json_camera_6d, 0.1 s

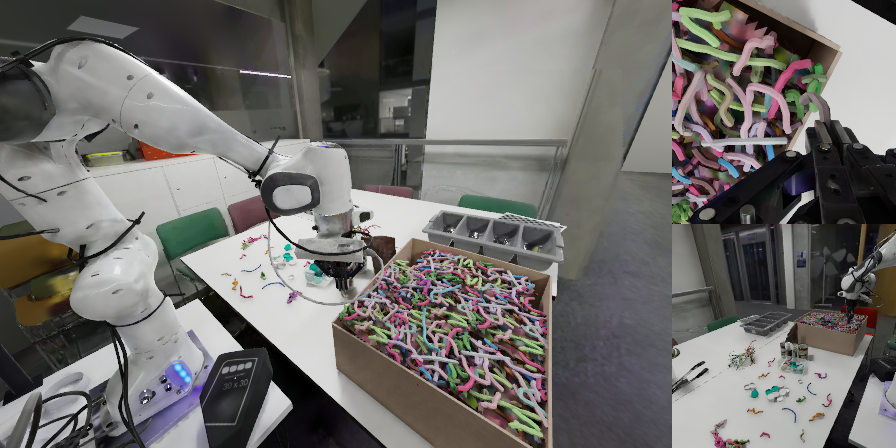R 17 155 593, 11 90 43, -96 -1 27, 5. Camera 641, -7 -91 -41
{"arm": {"position": [0.017, 0.155, 0.593], "rotation": [-0.243, 0.444, -0.862, -0.964, -0.009, 0.267], "gripper": 0.005}}

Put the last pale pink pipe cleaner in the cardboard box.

{"arm": {"position": [0.101, 0.158, 0.547], "rotation": [-0.239, 0.413, -0.879, -0.969, -0.039, 0.245], "gripper": 0.000}}
